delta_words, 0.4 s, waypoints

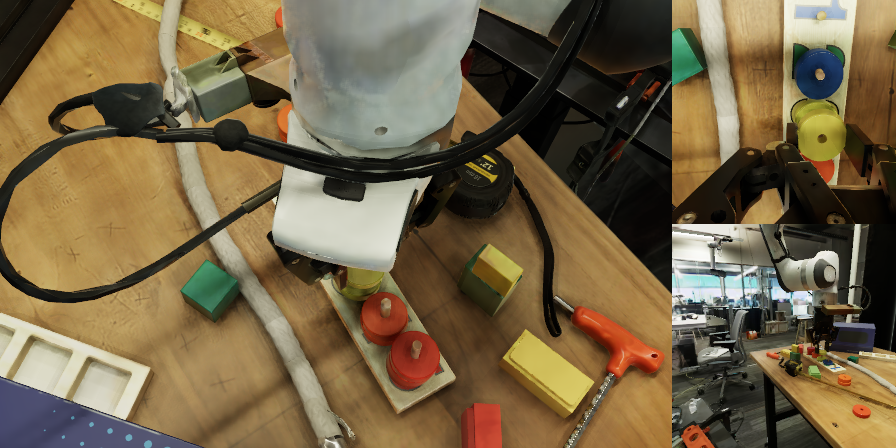R 29 505 235, 1 100 1, 87 -1 49, 35. Camera 560, 2 88 47, 100 -2 0

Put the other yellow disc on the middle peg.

R down 11 away 1 tipaway 0 close 18
